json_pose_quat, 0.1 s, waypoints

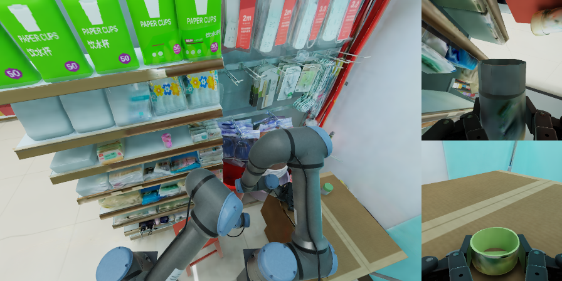R 294 -594 800, -44 -86 -25, -89 45 0, 50. L 285 39 699, 18 93 -33, -93 6 -36, 46. Camera -101 -70 1786, 69 1 -72, -1 -100 -3
{"right": {"position": [0.294, -0.594, 0.800], "rotation": [0.520, 0.414, -0.675, 0.320], "gripper": 0.050}, "left": {"position": [0.285, 0.039, 0.699], "rotation": [0.511, -0.628, 0.519, 0.275], "gripper": 0.046}}

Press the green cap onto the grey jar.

{"right": {"position": [0.293, -0.594, 0.802], "rotation": [0.520, 0.414, -0.676, 0.320], "gripper": 0.010}, "left": {"rotation": [0.511, -0.628, 0.518, 0.276], "gripper": 0.006}}
